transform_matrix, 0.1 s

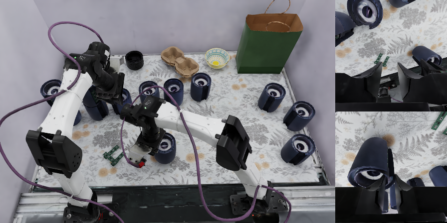R 225 55 125, -5 8 -100, 45 89 4, 18. L 348 186 224, 30 -24 -92, -27 -95 16, 34. Camera -178 11 952, 54 -1 -84, -6 -100 -3
right matrix: -0.890 0.453 -0.052 0.225 0.449 0.890 0.076 0.055 0.081 0.045 -0.996 0.125; gripper: 0.018
left matrix: 0.916 -0.271 0.296 0.348 -0.202 -0.949 -0.243 0.186 0.347 0.163 -0.924 0.224; gripper: 0.034

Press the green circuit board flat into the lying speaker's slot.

right matrix: -0.896 0.439 -0.063 0.227 0.434 0.897 0.078 0.056 0.091 0.043 -0.995 0.108; gripper: 0.000
left matrix: 0.916 -0.271 0.296 0.348 -0.203 -0.949 -0.243 0.186 0.347 0.163 -0.924 0.224
